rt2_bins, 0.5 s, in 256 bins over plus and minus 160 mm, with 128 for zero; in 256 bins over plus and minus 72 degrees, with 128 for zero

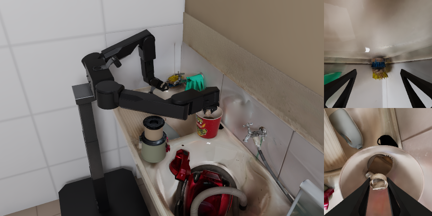R 566 -256 410, 9 22 -97, 95 -30 1, 37. L 501 292 310, 74 27 -62, -34 94 -1, 99. Camera -212 -1445 1393, 31 76 -56, 93 -38 0

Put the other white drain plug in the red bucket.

0 129 126 110 130 129 125 255 128 128 128 128 128 128 2
